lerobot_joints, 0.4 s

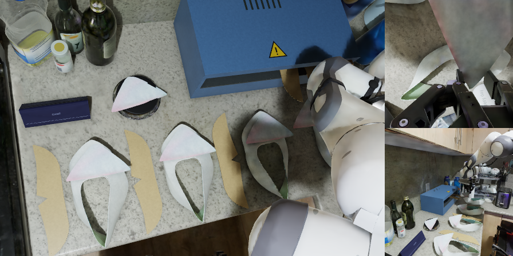R joints 0 37 -37 -100 12 136 65, 565 -402 157, -3 -23 -97, 97 -24 3, 32. Camera 301 203 953, 27 -23 -94, -6 -97 22
{"j1.pos": 0.2, "j2.pos": 37.1, "j3.pos": -37.2, "j4.pos": -99.9, "j5.pos": 12.2, "j6.pos": 136.4, "j7.pos": 65.1, "grip.pos": 36}

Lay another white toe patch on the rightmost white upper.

{"j1.pos": -10.4, "j2.pos": 47.1, "j3.pos": -34.1, "j4.pos": -83.4, "j5.pos": 16.1, "j6.pos": 131.9, "j7.pos": 60.1, "grip.pos": 0}
